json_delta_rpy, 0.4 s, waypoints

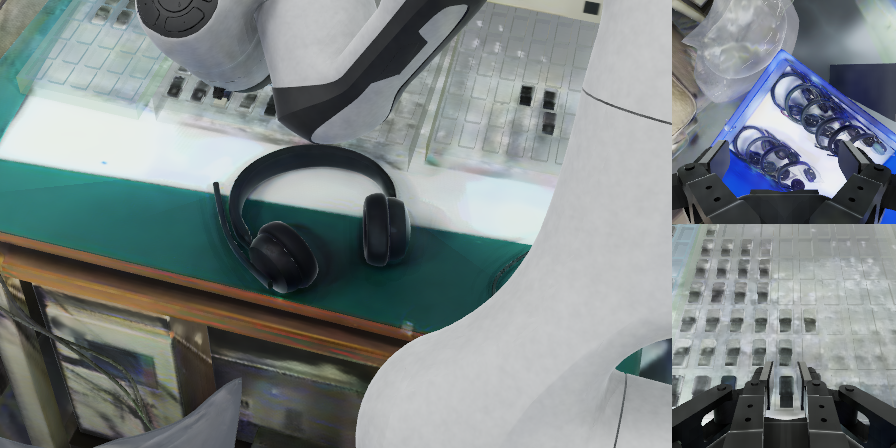R 616 -390 75, 42 -45 -79, -73 -68 -1, 20. L 335 244 312, 2 0 -100, -100 3 -2, 85. Camera -178 17 874, 56 -34 -76, -52 -85 0

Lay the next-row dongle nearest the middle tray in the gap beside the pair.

{"right": {"position": {"x": -43.3, "y": 37.9, "z": 51.1}, "rotation": {"roll": -0.3, "pitch": 0.3, "yaw": 0.1}, "grip": 0.75}}
